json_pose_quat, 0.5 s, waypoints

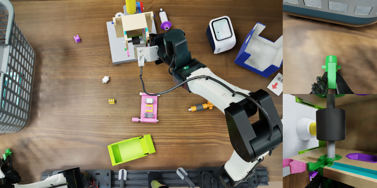R 479 -4 150, 77 41 -48, 50 7 86, 14. L 76 521 26, 81 21 -54, 25 -97 0, 7. Camera 44 41 903, 29 0 -96, -2 -100 0
{"right": {"position": [0.479, -0.004, 0.150], "rotation": [0.222, 0.504, 0.699, 0.457], "gripper": 0.014}, "left": {"position": [0.076, 0.521, 0.026], "rotation": [0.058, -0.871, -0.111, -0.475], "gripper": 0.007}}

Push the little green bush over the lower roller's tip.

{"right": {"gripper": 0.000}, "left": {"position": [0.054, 0.510, 0.050], "rotation": [0.044, -0.872, -0.150, -0.463], "gripper": 0.000}}
